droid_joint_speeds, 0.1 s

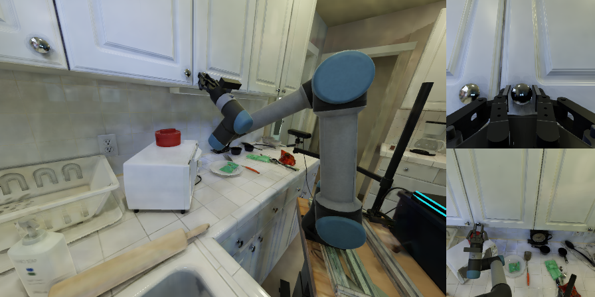R joints -189 -77 108 -248 -105 -11, 568 -13 513, 73 -37 58, -45 -89 0, 29. Camera 252 633 429, 30 -90 -31, -94 -33 6

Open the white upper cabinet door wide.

[-0.11, -0.06, 0.20, -0.33, 0.31, 0.20, 1.00]
